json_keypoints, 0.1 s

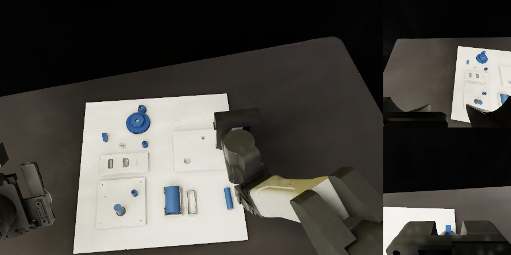R 493 -174 36, 96 -14 -24, -14 -99 1, 9. L 341 244 208, 70 -1 -71, -3 -100 -1, 74. Camera 146 -1 754, 44 -11 -89, -25 -97 -1
{"right": {"points": [377.5, -157.4, 64.2, 494.9, -160.0, 35.7, 490.8, -188.8, 36.1]}, "left": {"points": [256.7, 244.8, 293.2, 339.8, 196.7, 207.3, 342.5, 290.4, 208.6]}}

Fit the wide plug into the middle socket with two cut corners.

{"right": {"points": [379.4, -157.6, 102.7, 497.0, -163.5, 77.4, 494.3, -183.3, 77.4]}, "left": {"points": [284.8, 213.5, 293.2, 357.5, 163.8, 199.1, 362.8, 257.4, 200.5]}}
